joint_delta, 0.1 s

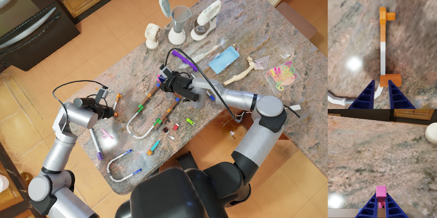R joints -63 -80 70 -109 -41 25 -38, 529 -207 88, 73 37 -58, 44 -90 -1, 12. L joints -76 49 -55 -82 78 78 84, 486 114 64, 21 -23 -95, -67 -74 3, 20. Camera 223 -84 960, 15 -7 -99, -43 -90 0

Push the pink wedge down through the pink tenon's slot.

R531500480501530484531488 L500500500500500500500501
